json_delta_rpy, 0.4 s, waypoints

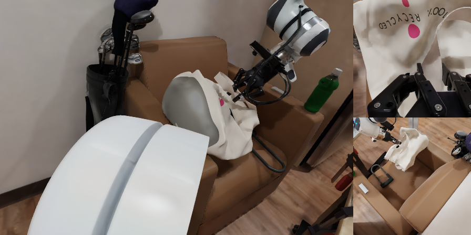R 563 53 116, 37 56 -74, 92 -35 20, 34. Camera 279 680 482, 53 -60 -60, -70 -71 9

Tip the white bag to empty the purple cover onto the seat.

{"arm": {"position": {"x": -0.5, "y": -8.9, "z": -28.5}, "rotation": {"roll": -3.8, "pitch": 3.1, "yaw": -1.2}, "grip": 0.00}}
